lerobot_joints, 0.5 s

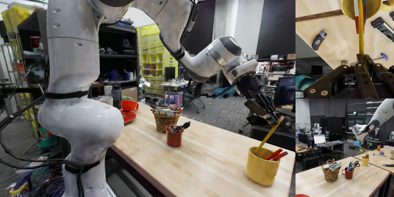R joints 23 3 -44 -119 -46 118 107, 482 -334 225, -18 -65 -74, 97 -25 -2, 6. Camera -101 -386 409, 65 72 -24, 75 -67 0
{"j1.pos": 22.6, "j2.pos": 2.7, "j3.pos": -43.6, "j4.pos": -118.9, "j5.pos": -45.9, "j6.pos": 118.5, "j7.pos": 106.9, "grip.pos": 7}

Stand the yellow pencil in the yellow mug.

{"j1.pos": 22.4, "j2.pos": 8.6, "j3.pos": -43.4, "j4.pos": -122.9, "j5.pos": -48.1, "j6.pos": 125.9, "j7.pos": 113.4, "grip.pos": 0}
